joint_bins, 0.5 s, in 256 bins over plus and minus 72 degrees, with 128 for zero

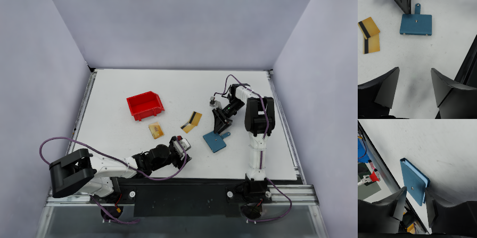R joints 3 136 101 -84 -42 -38, 313 -189 29, -38 66 -65, 32 -56 -76, 36. L joints -67 76 24 31 -7 -3, 169 -24 93, 49 -79 -36, -85 -53 -1, 60. Camera -164 9 946, 51 0 -86, 0 -100 0

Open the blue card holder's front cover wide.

131 121 128 123 126 132 97 128 128 128 128 128 128 162
